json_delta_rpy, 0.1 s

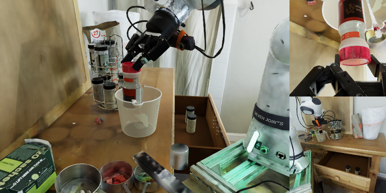R 250 337 204, -3 75 -66, -100 -4 0, 52. Camera -244 639 348, 76 -53 -38, -58 -82 0

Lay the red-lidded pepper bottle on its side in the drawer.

{"arm": {"position": {"x": -0.9, "y": -0.7, "z": 13.6}, "grip": 0.14}}
